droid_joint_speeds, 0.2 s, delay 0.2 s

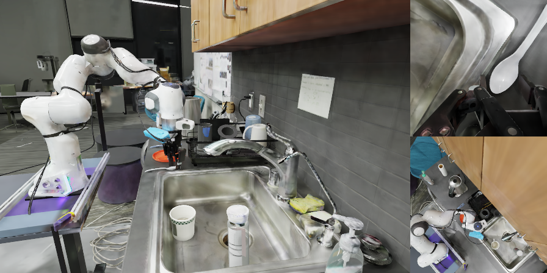R joints -103 -50 93 -141 65 122 -85, 443 -93 137, 0 0 -100, -49 87 0, 48. Camera 374 -1026 556, 20 93 -30, 98 -21 -1

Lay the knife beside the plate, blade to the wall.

[0.14, 0.01, -0.22, -0.03, -0.14, -0.12, 0.05, 0.46]
